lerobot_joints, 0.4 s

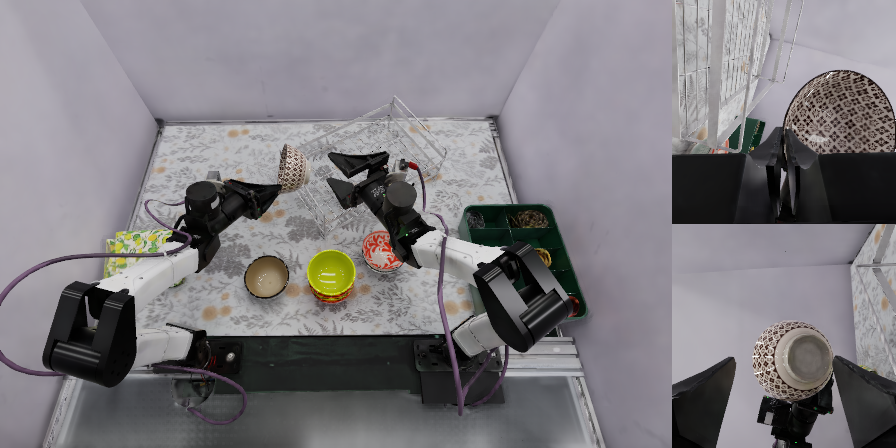R joints 33 86 39 49 1 94, 364 -23 258, 84 54 3, -1 7 -100, 85. L joints -15 75 33 26 20 -93, 353 117 199, 79 -56 -25, 29 -2 96, 4. Camera -127 -29 888, 48 1 -88, -1 -100 -1
{"right_j1.pos": 33.3, "right_j2.pos": 86.0, "right_j3.pos": 39.2, "right_j4.pos": 48.7, "right_j5.pos": 0.5, "right_j6.pos": 94.1, "right_grip.pos": 98, "left_j1.pos": -14.9, "left_j2.pos": 75.2, "left_j3.pos": 33.2, "left_j4.pos": 26.4, "left_j5.pos": 20.2, "left_j6.pos": -93.3, "left_grip.pos": 4}

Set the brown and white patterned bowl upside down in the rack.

{"right_j1.pos": 35.7, "right_j2.pos": 88.1, "right_j3.pos": 37.6, "right_j4.pos": 55.6, "right_j5.pos": 5.8, "right_j6.pos": 99.2, "right_grip.pos": 99, "left_j1.pos": -16.8, "left_j2.pos": 76.5, "left_j3.pos": 32.4, "left_j4.pos": 37.2, "left_j5.pos": 21.4, "left_j6.pos": -98.1, "left_grip.pos": 0}
